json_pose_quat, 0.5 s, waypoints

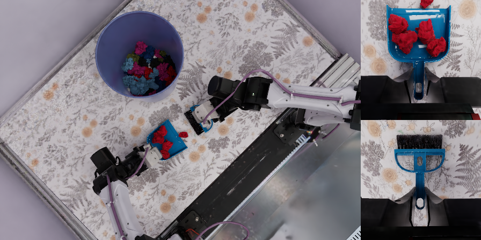R 240 -109 64, 11 48 -87, 98 -21 1, 18. L 295 179 29, -11 -70 -70, -99 17 -2, 21. Camera 271 37 970, 3 -3 -100, -70 -72 0
{"right": {"position": [0.240, -0.109, 0.064], "rotation": [0.156, -0.752, -0.608, -0.200], "gripper": 0.018}, "left": {"position": [0.295, 0.179, 0.029], "rotation": [0.290, 0.592, -0.707, 0.255], "gripper": 0.021}}

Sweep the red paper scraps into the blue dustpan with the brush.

{"right": {"position": [0.245, -0.087, 0.067], "rotation": [0.158, -0.751, -0.609, -0.200], "gripper": 0.000}, "left": {"position": [0.296, 0.186, 0.025], "rotation": [0.277, 0.599, -0.713, 0.239], "gripper": 0.000}}
